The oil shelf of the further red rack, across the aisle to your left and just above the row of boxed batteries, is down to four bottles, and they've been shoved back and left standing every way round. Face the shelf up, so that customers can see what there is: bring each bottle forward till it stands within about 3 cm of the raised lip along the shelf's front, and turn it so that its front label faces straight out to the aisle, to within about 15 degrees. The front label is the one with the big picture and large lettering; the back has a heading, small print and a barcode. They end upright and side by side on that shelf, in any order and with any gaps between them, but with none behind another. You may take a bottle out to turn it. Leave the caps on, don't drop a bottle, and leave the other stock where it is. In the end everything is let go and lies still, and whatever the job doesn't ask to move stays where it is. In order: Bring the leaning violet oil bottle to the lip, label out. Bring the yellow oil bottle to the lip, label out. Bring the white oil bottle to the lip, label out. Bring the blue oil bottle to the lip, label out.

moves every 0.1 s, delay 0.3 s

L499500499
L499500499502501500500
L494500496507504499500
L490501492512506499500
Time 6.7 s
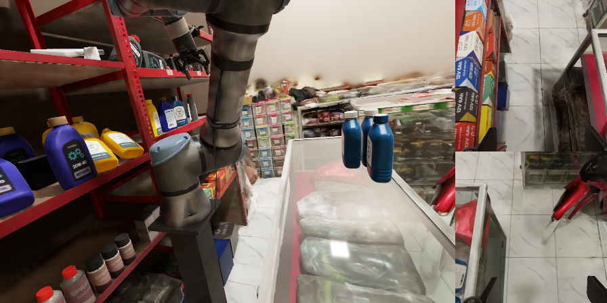C517 R685487409517588544595498468088 L472488479518588543594497467087

L487501490515508499500
L485501489520508501500
L483500488523508504500
L485500490521506504500
L484500491522504509500
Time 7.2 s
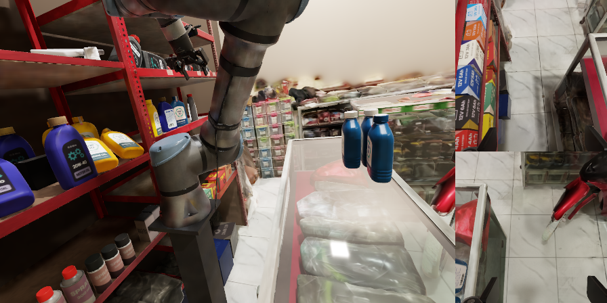C517 R685487409517588544595498468088 L469488477522583551592500462087

L483501491523502514500
L483501492522500520500
L484502492520498525500
L488502493516499529500
L493502493512501531500
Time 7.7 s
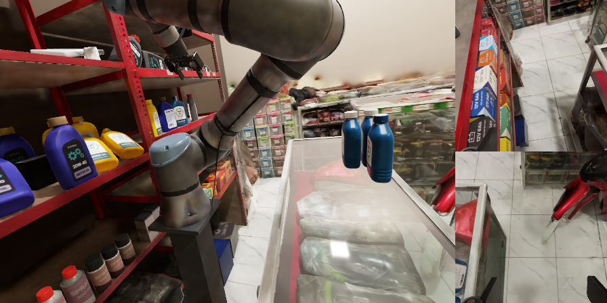C517 R685487409517588544595498468088 L464488473518571568589517458087

L496502495509501533500
L497501496506502534500
L495500499505499534500
L492500503503497534500
L489501508500493534500
